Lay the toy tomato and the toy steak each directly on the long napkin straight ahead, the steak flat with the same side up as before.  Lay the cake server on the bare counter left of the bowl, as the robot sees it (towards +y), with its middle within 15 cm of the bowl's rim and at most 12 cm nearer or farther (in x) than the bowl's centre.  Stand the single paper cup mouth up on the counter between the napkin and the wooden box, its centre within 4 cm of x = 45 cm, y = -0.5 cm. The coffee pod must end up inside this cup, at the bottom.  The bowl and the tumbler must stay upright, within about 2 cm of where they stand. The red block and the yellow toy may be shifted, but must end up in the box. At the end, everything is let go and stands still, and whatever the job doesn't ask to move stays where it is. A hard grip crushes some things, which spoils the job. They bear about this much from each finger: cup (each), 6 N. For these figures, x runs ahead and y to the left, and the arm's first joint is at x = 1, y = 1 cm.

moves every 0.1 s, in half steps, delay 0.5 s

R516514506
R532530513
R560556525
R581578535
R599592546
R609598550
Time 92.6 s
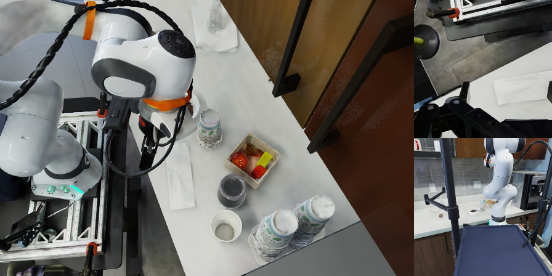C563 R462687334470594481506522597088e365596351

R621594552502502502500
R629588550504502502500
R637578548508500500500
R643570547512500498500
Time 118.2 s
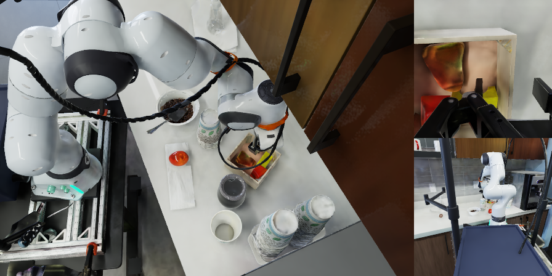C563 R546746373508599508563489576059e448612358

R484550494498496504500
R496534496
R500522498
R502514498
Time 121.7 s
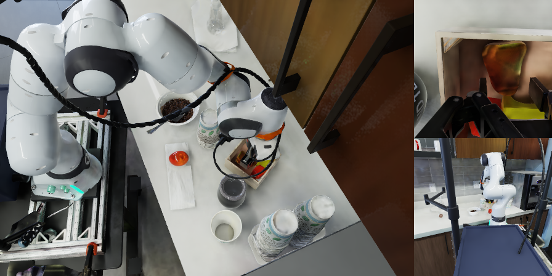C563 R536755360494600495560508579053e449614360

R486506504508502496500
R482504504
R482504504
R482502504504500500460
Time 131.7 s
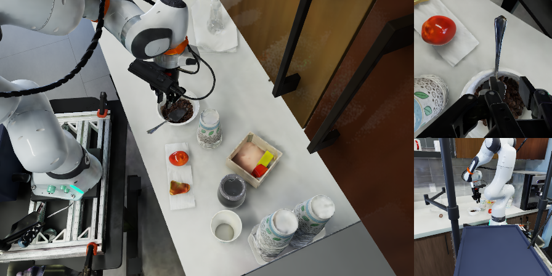C563 R465721395484596477418500557030e394591351

R496520490502502498500
R490538480502504496500
R483564468504506496500
R477586460506506494500
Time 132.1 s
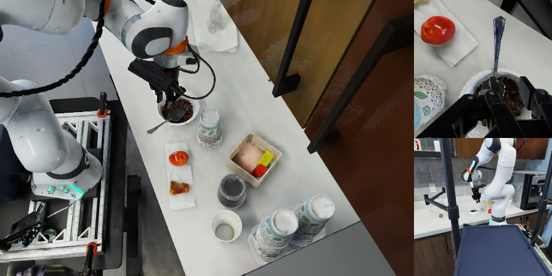C563 R465721395484596477418500557030e394591351

R479588462506506494500
R483584466504504494500
R492568474502502494500
R498558480502502494500
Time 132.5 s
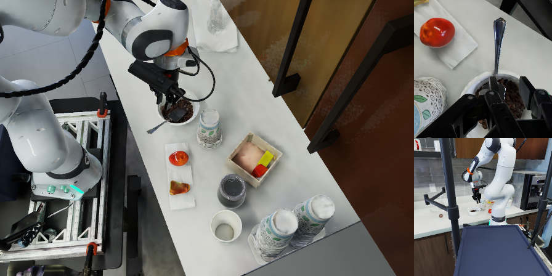C563 R464723394483596477418499558030e395591352

R502550484502502494500
R504546484500502494500
R506532486500502494500
R506522488500502494500
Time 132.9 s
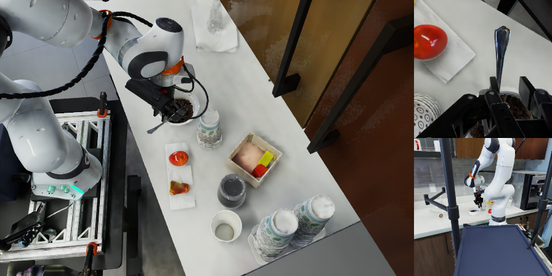C563 R461734390483596480420498560030e398591353

R506512490500502494500
R506506492500502492500
R506504492500502492470
R506502492500502492470
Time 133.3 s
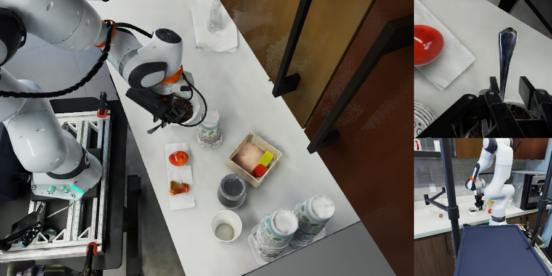C563 R460742388483596480419498559030e403592355

R502502492500502494474
R500500494500502496484
R498498498500502498492
R496498498500500498492
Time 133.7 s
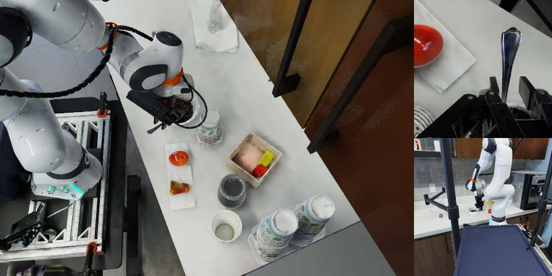C563 R460743388483596480419498559029e405592356

R494480498500500500492
R494462498
R494450500
R494440500
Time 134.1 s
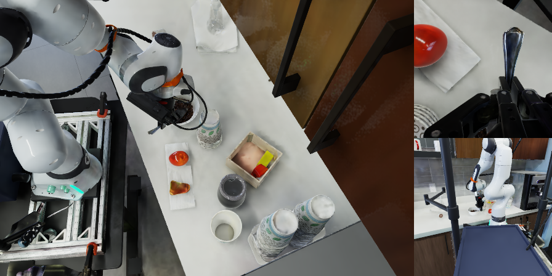C563 R461744387485597480420500560009e405592356

R492450502
R492464504
R490478506
R490488506
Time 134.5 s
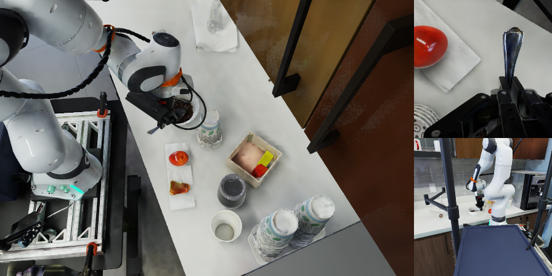C563 R461742387486597480420500560009e403592355

R490492506
R490492506
R492492508
R496492508
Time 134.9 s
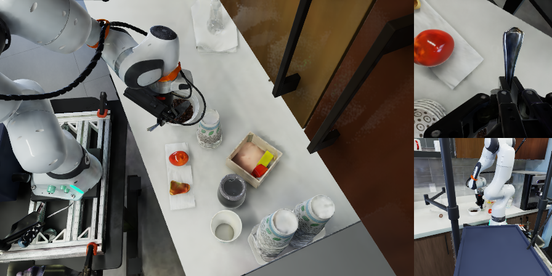C563 R461737386487597480420502560009e397591352

R500492506
R502496506
R502498504
hold
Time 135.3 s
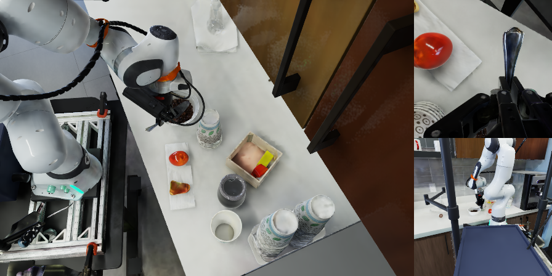C563 R460737386486597480421501561009e397591352

hold
hold
hold
hold
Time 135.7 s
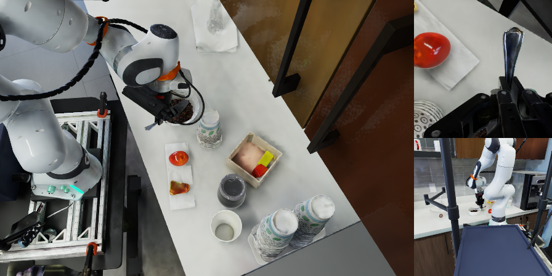C563 R460736387485597480420500560009e396591352

R502478500
R502454500
R504438524502506496492
R503428546506512492492
R500452590508522488492
R500478622508532484492
R497502646508538484492
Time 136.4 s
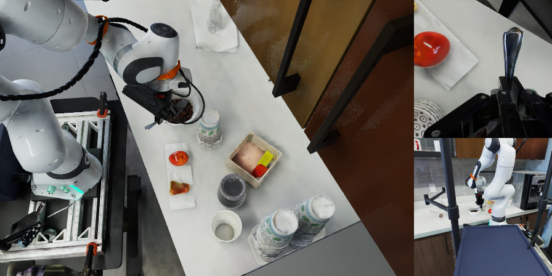C563 R460735387485597480420500560009e396591352

R503520660510542482492
R507532666510544482492
R511538668512546484492
R511550664512546486492
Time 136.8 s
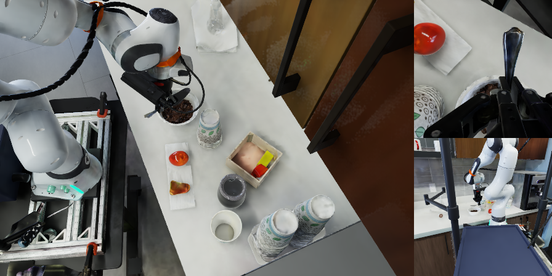C563 R461726395486598485423499564009e391591349

R513560658512544488492
R512588620508534492492
R513610584506524494492
R511626548502514496492
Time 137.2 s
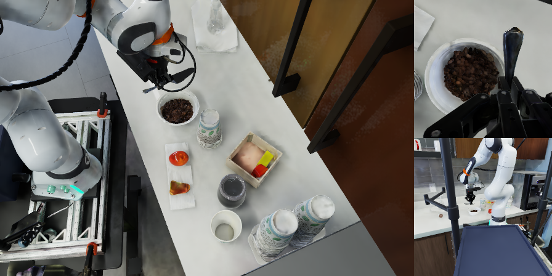C563 R459725414492599492434501575009e393591353

R510630526502510498492
R508608518502506500492
R508586514
R508566514
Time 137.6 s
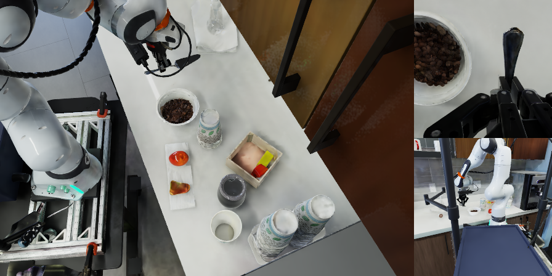C563 R460731438499600499451500587009e405593364

R506554514
R502538514
R500526514
R500516512502504496521
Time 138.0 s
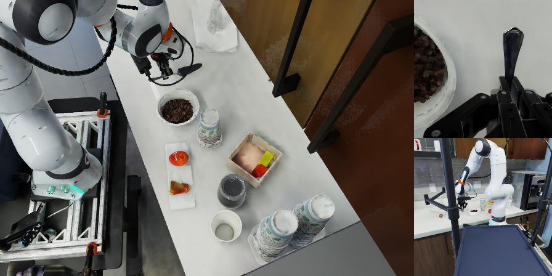C563 R460747440499600499455500589009e417598373

R502512510502504496521
R502510510502504496521
R500512506502502498511
R500510504
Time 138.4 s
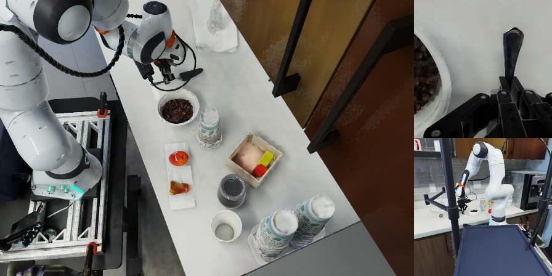C563 R461753441498600499455500589009e422601376

R500508502
hold
hold
hold
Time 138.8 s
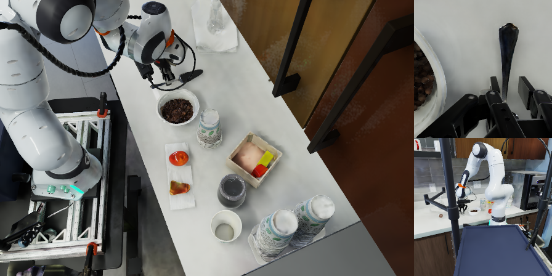C563 R461754442500600500456500590030e423602377

hold
hold
hold
hold
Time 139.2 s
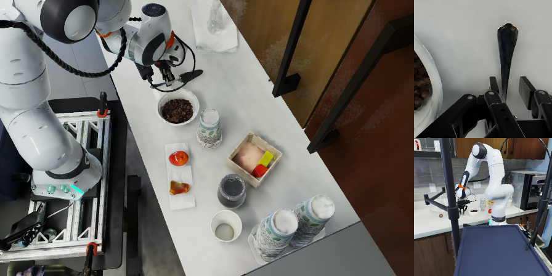C563 R461756442500600500456500590031e424603378

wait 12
R506474498496498508500
R514448498492496514500
R522414522490490528500
R527390548489486538500
R514410594499484540528
R498442634507486538528
R481482658513486536524
R473510672515488538515
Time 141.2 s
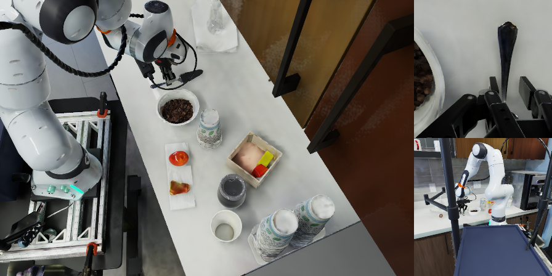C563 R462753442496600497455501590031e424602377

R475522676515488540506
R479524680517490540500
R481520678517490538500
R483516676517490538500
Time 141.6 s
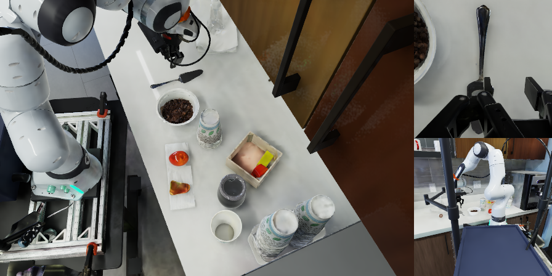C563 R464738454483598494450496587048e424603377

R485514648515492532500
R490512624514494528500
R495512582510496520500
R499508550506498516500
